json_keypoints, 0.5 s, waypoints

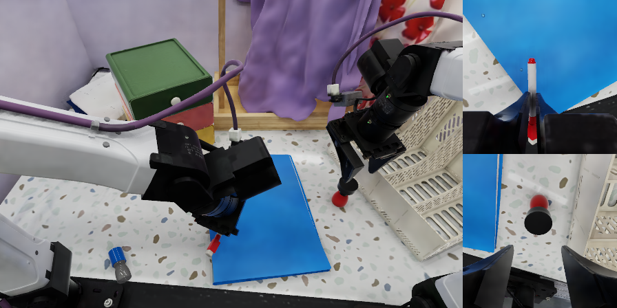R 262 -227 125, 19 10 -98, 43 -90 -1, 62. L 142 32 92, 47 -18 -87, -35 -94 1, 8. Camera -111 8 568, 66 4 -75, 8 -100 2
{"right": {"points": [238.7, -239.5, 242.2, 244.1, -189.9, 125.6, 279.8, -264.0, 124.7]}, "left": {"points": [86.5, 53.9, 195.6, 137.5, 19.2, 91.7, 147.4, 45.7, 91.5]}}

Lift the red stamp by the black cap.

{"right": {"points": [238.7, -239.4, 242.2, 244.2, -190.0, 125.6, 279.7, -263.7, 124.7]}, "left": {"points": [89.1, 50.4, 200.7, 144.6, 19.7, 98.4, 151.5, 38.5, 98.4]}}
